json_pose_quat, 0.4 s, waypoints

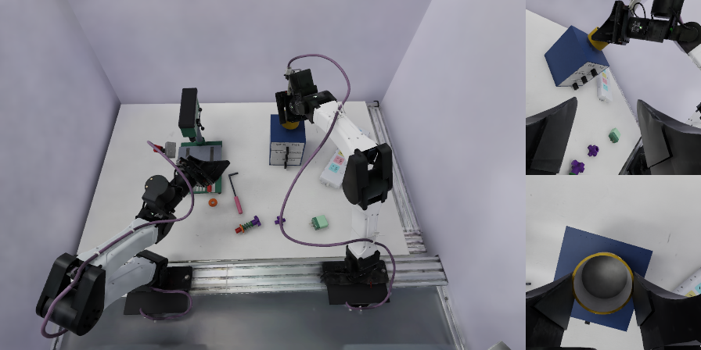R 499 -128 195, 68 17 -71, 23 -97 -2, 64. L 278 105 245, 77 -63 10, -46 -45 76, 76. Camera -184 -2 954, 51 -2 -86, -3 -100 1
{"right": {"position": [0.499, -0.128, 0.195], "rotation": [0.053, -0.920, -0.102, -0.375], "gripper": 0.064}, "left": {"position": [0.278, 0.105, 0.245], "rotation": [0.522, 0.669, 0.064, 0.526], "gripper": 0.076}}

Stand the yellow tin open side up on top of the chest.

{"right": {"position": [0.505, -0.135, 0.184], "rotation": [0.038, -0.920, -0.101, -0.378], "gripper": 0.022}}
